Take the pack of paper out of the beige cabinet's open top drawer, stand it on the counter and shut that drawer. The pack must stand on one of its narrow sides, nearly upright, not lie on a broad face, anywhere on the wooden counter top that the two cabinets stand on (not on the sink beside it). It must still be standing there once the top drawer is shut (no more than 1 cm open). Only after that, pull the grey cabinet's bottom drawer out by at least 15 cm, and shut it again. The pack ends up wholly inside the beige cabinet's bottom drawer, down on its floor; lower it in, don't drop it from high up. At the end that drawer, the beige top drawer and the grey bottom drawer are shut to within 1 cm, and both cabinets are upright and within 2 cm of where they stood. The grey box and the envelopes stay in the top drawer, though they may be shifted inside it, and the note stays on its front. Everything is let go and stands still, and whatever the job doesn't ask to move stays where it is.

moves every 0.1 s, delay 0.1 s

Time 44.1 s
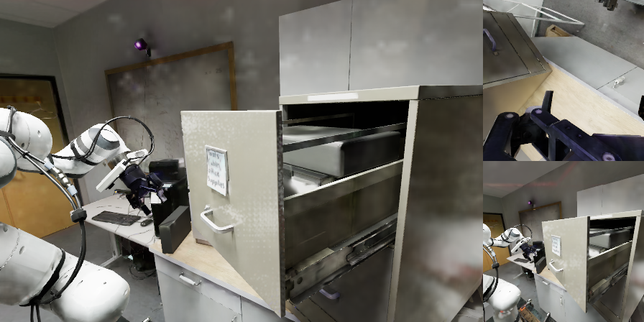C513 R424586440557579480424561522087e381522335

R516482471501499495500
R518481468501498494500
R520479463500498493500
R516482473501498494500
R517481471501498494500
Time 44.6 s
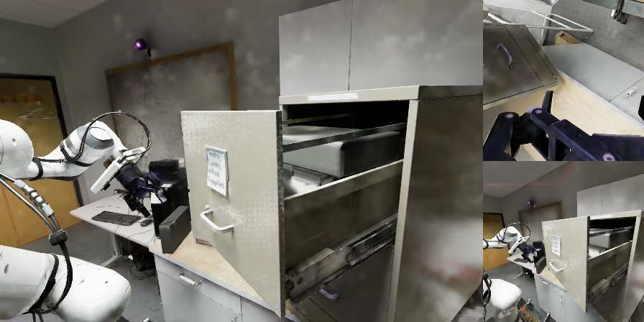C513 R429582427560577479426564522087e378529323

R518480469501498494500
R521479463500499494500
R517482473500499495500
R517482471501498495500
R518480469501498494500
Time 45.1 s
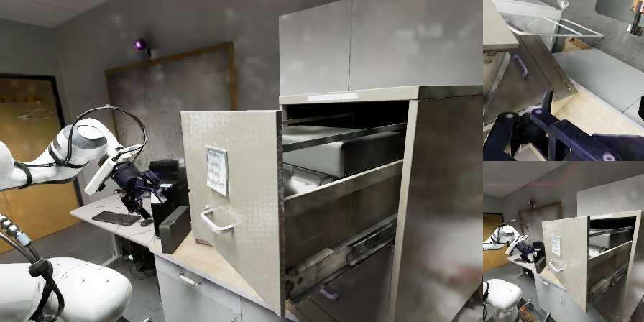C513 R434577415563575478429567522087e377537313

R521478464500498494500
R517482473501498495500
R517482471501498496500
R518480468501498496500
R521478463501498496500
